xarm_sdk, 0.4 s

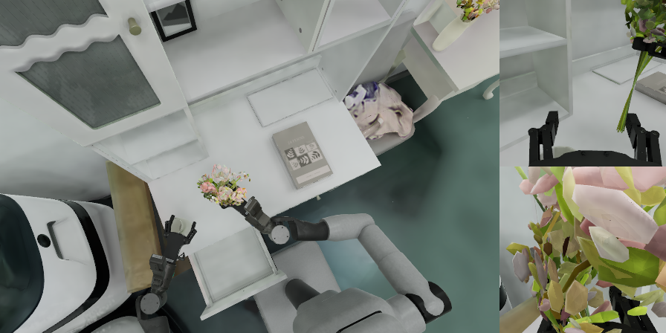R 561 169 297, 88 47 9, 47 -88 0, 36. L 510 322 248, 75 -66 0, -66 -75 0, 71. Camera 354 155 1200, 24 -12 -96, -42 -91 1
right.set_servo_cartesian([560.7, 168.7, 296.8, 0.3, -84.7, -152.2])
right.set_gripper_position(426)
left.set_servo_cartesian([509.6, 321.9, 248.3, -153.8, -89.7, -67.5])
left.set_gripper_position(834)

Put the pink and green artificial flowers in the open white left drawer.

right.set_gripper_position(0)
left.set_servo_cartesian([510.8, 266.0, 250.8, 16.6, -89.6, -239.8])
left.set_gripper_position(850)
